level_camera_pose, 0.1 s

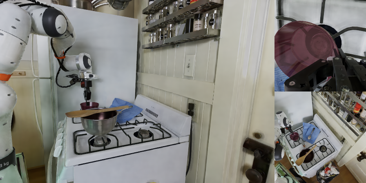R -332 270 1021, 11 97 -21, -49 23 84, 3. Camera 340, 1 16 99, 100 -4 0
R417568505511597479451523584003

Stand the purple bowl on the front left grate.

R417569507512597481451523584022
